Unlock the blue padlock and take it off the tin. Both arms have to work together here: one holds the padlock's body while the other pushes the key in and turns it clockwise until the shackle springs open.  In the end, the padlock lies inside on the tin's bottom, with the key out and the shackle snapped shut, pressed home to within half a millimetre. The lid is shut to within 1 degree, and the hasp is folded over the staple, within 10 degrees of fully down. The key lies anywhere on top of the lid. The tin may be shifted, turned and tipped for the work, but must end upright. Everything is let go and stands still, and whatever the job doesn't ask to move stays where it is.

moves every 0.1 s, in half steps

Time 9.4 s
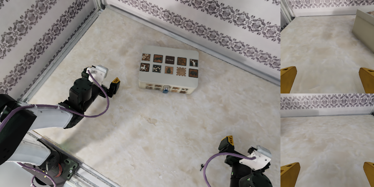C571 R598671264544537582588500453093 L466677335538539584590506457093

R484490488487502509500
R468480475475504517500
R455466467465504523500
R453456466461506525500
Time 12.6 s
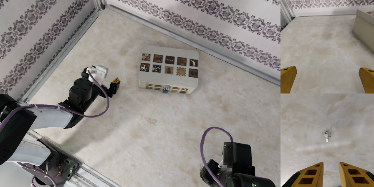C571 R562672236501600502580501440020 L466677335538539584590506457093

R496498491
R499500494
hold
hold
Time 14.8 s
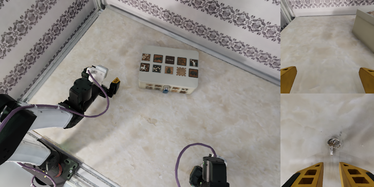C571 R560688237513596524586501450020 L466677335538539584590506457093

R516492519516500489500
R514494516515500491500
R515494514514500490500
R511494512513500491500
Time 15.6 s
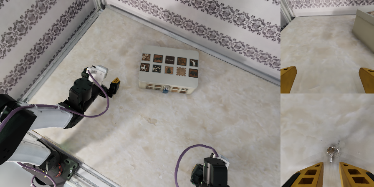C571 R562687240518593531586500449020 L466677335538539584590506457093

hold
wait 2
R498510499
R500518500499502502500
R500518500
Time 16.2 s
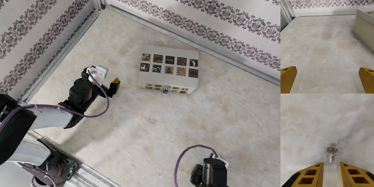C571 R562688240518593532586500450020 L466677335538539584590506457093

R500520500
R502524501
R500522500
R500520500
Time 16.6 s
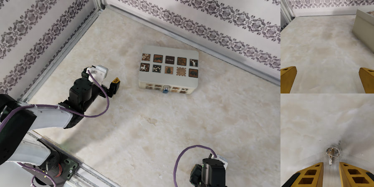C571 R562690240518593532586500450020 L466677335538539584590506457093

R501518503
R500520500
R501522498
R501518498
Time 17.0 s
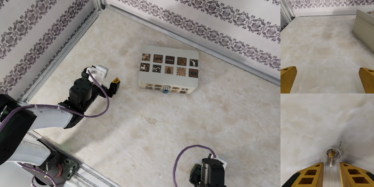C571 R562691240518593532586501450020 L466677335538539584590506457093

R500514500
R499514497
R500514496494502501500
R500514496494502501500
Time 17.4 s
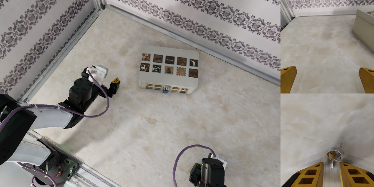C571 R562691240518592533586501450020 L466677335538539584590506457093

R500514496494502501500
R499514494494502501500
R500514493493502503500
R500514493493502503500
R498514492493502503500
R498514492493502503500
R498514492493502503500
R500514493493502503500
R498514492493502503495
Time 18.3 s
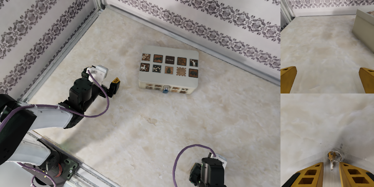C571 R562691241519592533586500450019 L466677335538539584590506457093

R498514492493502503495
R498514492493502503495
R495514492494502506495
R495514492494502506495
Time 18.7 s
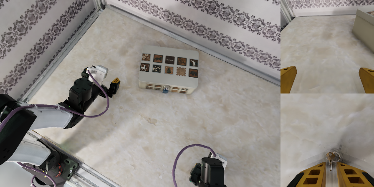C571 R563691241520592534586500449012 L466677335538539584590506457093

R495514490494502506495
R495514490492502505495
R493514489492502505495
R494512487492502505495
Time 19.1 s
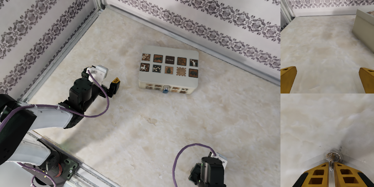C571 R563691242521592534586500449004 L466677335538539584590506457093

R494512487492502505500
R494514487492500505500
R494514487492500505500
R494514487492502505508
R495512485492502505500
R495512485492502505500
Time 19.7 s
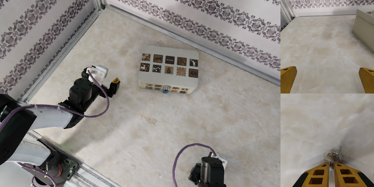C571 R563691242521592534586500449004 L466677335538539584590506457093

R494514487492500505500
R495514485492502505500
R495514485492502505500
R495512485492502505500
R495512485492502505500
R495514485492500505500
R495514485492502505500
R495514485492502505500
R494514487492500505500
R495514485492502505500
R494488487492500505500 L496462488
R494464487492500505500 L492422476500502500500
R485428498499488497500 L502404466494510501500
R476392511507478488500 L518410459491518504500
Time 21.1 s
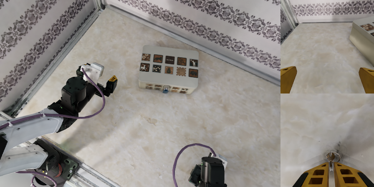C571 R562688240519593531587498451004 L465664332539536585590505456093

R469376528517468480500 L539450456478528510500
R472378534521462473500 L549478448470536514500
R479406527520462468500 L554484444469540516500
R484422525519462465500 L556478441470544514500
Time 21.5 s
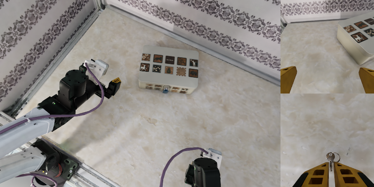C571 R555675246520588544595494469004 L471659327548547574582504444093

R483430532522462464500 L558472437472546511500
R482430541527462465500 L559470436475546510500
R479432548531462465500 L558472430475546510494
R478432554537460467500 L559474428475548510494
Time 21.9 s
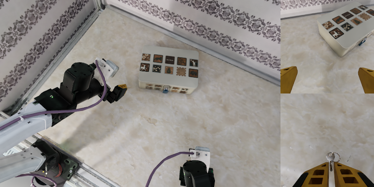C571 R550671249522582553598481490004 L480655320559558556570499428089

R478438554537460467500 L557480427473548509488
R477442552537460467500 L556490426470548510492
R473442554538460469500 L555502423469550511488
R472438556540458471500 L554502421469550511491
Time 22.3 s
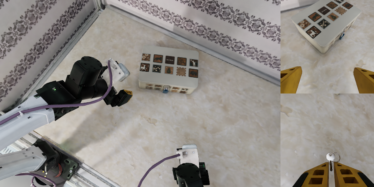C571 R546669254520574565594467509004 L489653312566567535553492416075

R470436556540458471500 L553500420470550510487
R467434557542458470500 L554498418471550508491
R464432558542458470500 L552496417471550508487
R462434557541458472500 L552496417470550507491
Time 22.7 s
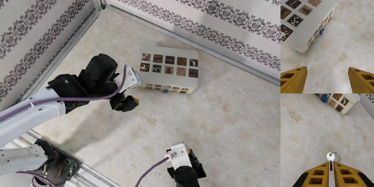C571 R541666260514563576585453524004 L497653302567573512535483408058

R461434556539456472500 L549496418469550509487
R456438555539454472500 L547496416469550509491
R453440553538452474500 L546494415469550509487
R451440552538452474500 L542494413467550508492
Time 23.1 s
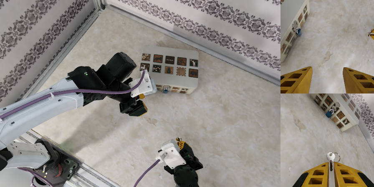C571 R536664266506554584571438535004 L506654294563576488515473405042

R462442542532464482500 L525494430474538505500
R463440541533466485500 L520494434474534505491
R466442535532468487500 L518492438475532506491
R469446535529468487500 L524490439476532504495
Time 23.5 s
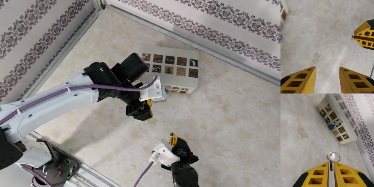C571 R531661270496547588558429540004 L511654288558577473502465406032

R476450527526476493500 L516490448479526503500
R477450526525480494500 L506492452479522503492
R478450524524480496500 L506490457481520504492
R482452522522482495500 L509490459482520503495
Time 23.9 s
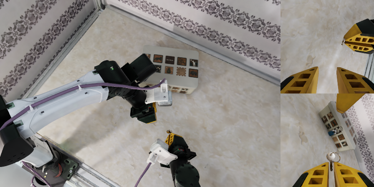C571 R529660272491544589550425542004 L514654284555576465495461408025

R483452523522484495500 L509490459482520503500
R483452520521484497500 L507490459482518503500
R482452522523484498500 L505490461482518503500
R483450523523486498500 L505490461482518503500
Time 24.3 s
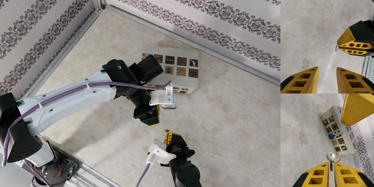C571 R527660273487543589545422544004 L517654282552575459490458410024

R487450520522488499500 L502490463483516504500
R489450517520490503500 L498490468485512502500
R492450516518494504500 L494490472487510501500
R490452515518494504500 L494490475487508501500
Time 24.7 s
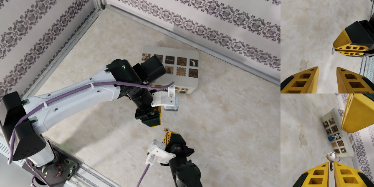C571 R527660273485542590542421544004 L517654280550575456487456411024

R492452514518496504500 L496490476487506501500
R493454515517496503500 L496490476487506501500
R494458513514498504500 L496492481490506501500
R496464510511498505500 L497496486492504502500
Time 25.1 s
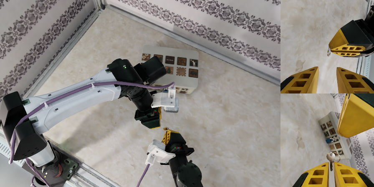C571 R526658274483538591542419542004 L517653278549573452486453413024

R497470508510500504500 L498498492
R497472508508500503500 L498500496
R499476506506500501500
R500482504
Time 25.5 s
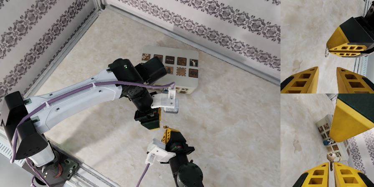C571 R526655275482535592543419539004 L517653277548573450485451414024

R500490500
hold
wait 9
L508504498
L518506494
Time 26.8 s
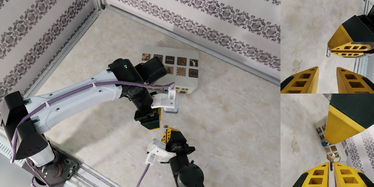C571 R525654275482534592543418538004 L517653277548573450485451414024

L520506494498500499500
L522508495
L524508499
L526504500
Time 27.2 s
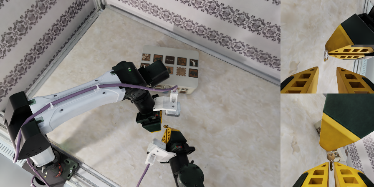C571 R525654275482534592543418538004 L518654275546573449484450415024

L531502500
L532502501
L527502505
L522502507501496498493
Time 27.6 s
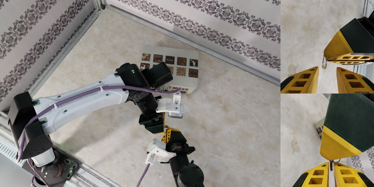C571 R526654275482534592543418539004 L520655274546572448484450415023

L518500509501496498493
L516500508
L513502506
L511502505
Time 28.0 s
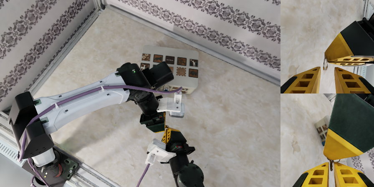C571 R526654275482535592543418539004 L521655274546572449484450415018

L511502505
L510500504501496498494
L507500504501498498495
L502500504
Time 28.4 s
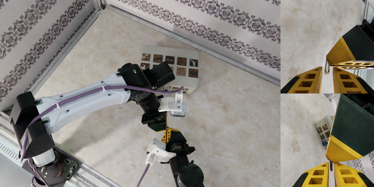C571 R526654275482535592543418539004 L522655275547572449485450415013

hold
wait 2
L499500502500500500495
L499500502500500500495
hold
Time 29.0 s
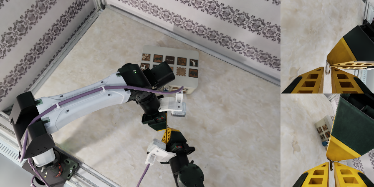C571 R526654275482535592543418539004 L522655275547572449485450415008

hold
hold
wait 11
L499500497500500500492
L499500497500500500492
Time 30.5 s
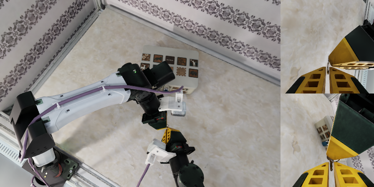C571 R525654275482535592543418539004 L522655275547572450486450414002

L499500497
hold
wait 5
R500500500500500500514
R500500500500500500513
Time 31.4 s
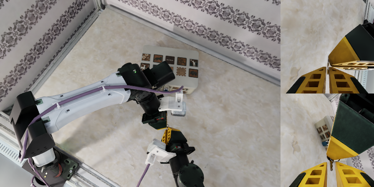C571 R525654275482535592543418539009 L522655275548572450485450414001

R500500500500500500508
hold
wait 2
R500502500500500500505
R500500500500500500505
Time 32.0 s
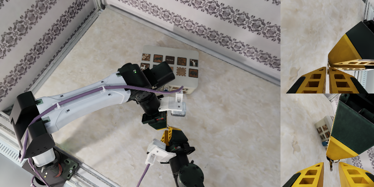C571 R525654275482535592543418539020 L522655275547572449485450415001

hold
hold
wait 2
R502496485500500500510
R506490468500500500510
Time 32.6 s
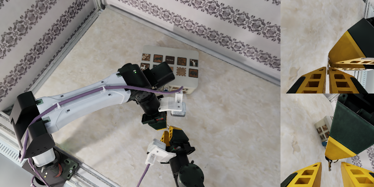C571 R526653275482534592543418538028 L522655275547572449485450415001

R508494472499504509510
R512514481496510514505
R509548508490518527500 L487494506
R509562527489524536500 L472488511
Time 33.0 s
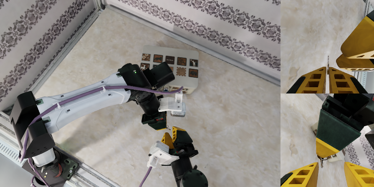C571 R527651274483531593550421536035 L522656275547572449486449415001

R507560545493528545500 L458484526504496498499
R508544552500530549500 L447476535508494495499
R506522558507534554500 L444476559514482492499
R506508565511534554500 L448482571519476493499
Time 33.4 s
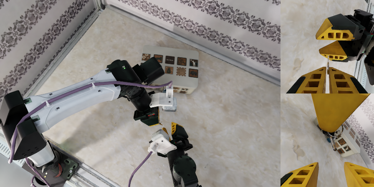C571 R528663281489536593569435533035 L515655279550572453490450414001

R506498570514536556500 L455492583524470492499
R504502569514536556500 L465498594527466491499
R506508565513536555500 L468502600530462490499
R506514563511534554500 L469500606531460491499
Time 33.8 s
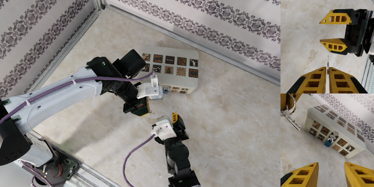C571 R529666291497532595586453519035 L507657289558574466502457410001

R506518563510534556500 L471496607533458492499
R507522561508534555500 L472492610534458491499
R505526560507534554500 L471492611534458491499
R506528558505534553500 L470492613534456491499
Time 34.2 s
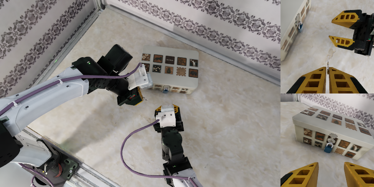C571 R529670301504530595597475504035 L502659302565575485517467407001

R507534556505532548500 L480488589529468492499
R509544553504528543500 L491484563522478495499
R509554546500522533500 L500478542518486494499
R512552538500518523500 L498478534514490497499
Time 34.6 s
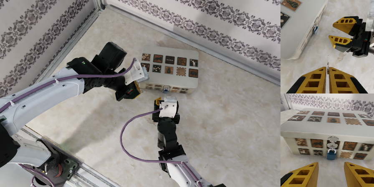C571 R529675309509530595600494493035 L501659307567574494524471407001

R510544532501514517500 L495480530513490499499
R513532520501512510500 L495482527513490499499
R515530517501510506500 L496482526511492497499
R515530514501508503500 L497486520508494498499
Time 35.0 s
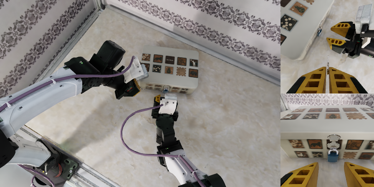C571 R529678312510530595600498490035 L500658309567574499526475407001

R513530517501506503500 L500494512
R512532515501506503500 L501498506
R512530515
R509530515
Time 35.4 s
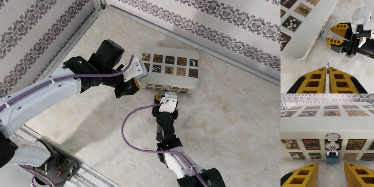C571 R530681315511531595599498489035 L500657311567574502528477407001

R509530515
R507526511
R506522506
R505518503
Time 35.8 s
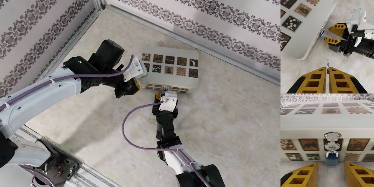C571 R530682316511530595599498489035 L500657311567574502528477407001

R505516503
R505516503
R506518501
R504516500
R504510500
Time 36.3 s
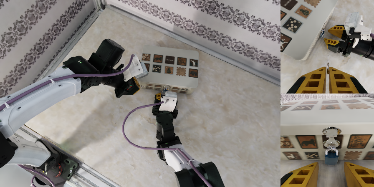C571 R531684317512531594599499488035 L500657311567574502528477407001

hold
hold
hold
hold
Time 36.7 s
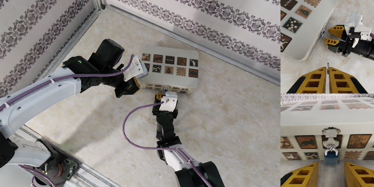C571 R531684317512530595599500488035 L500657311567574502528477407001

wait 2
R503506507
R501508513
R502510515
R501510513
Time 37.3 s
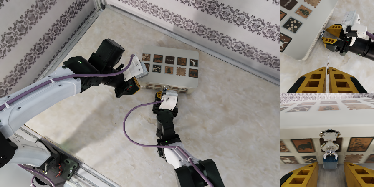C571 R531685319513529595599500487035 L500657311567574502528477407001

R500510512
R500510512
R499512509
R499514509
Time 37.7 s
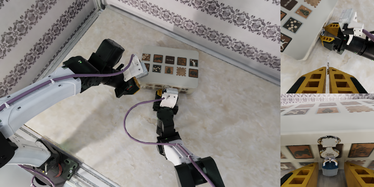C571 R532684321513528595599501486035 L500657311567574502528477407001

R498516503494498499500
R497514501494498499500
R498514496494498499500
R498514496492498497500
R498514496492498497500
R498514496494498499500
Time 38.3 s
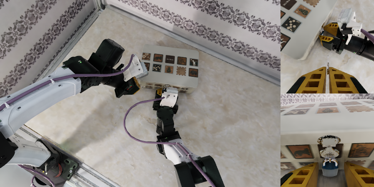C571 R532684322513527595599501486035 L500657311567574502528477407001

R498514496494498499500
R498512496494498499500
R498510496
R497508498
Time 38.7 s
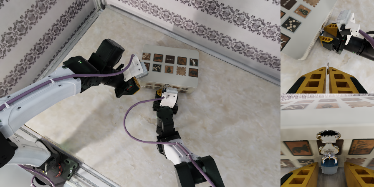C571 R532686322514530595599500486035 L500657311567574502528477407001

R497504501
R497500501
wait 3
R498498503
R500498504
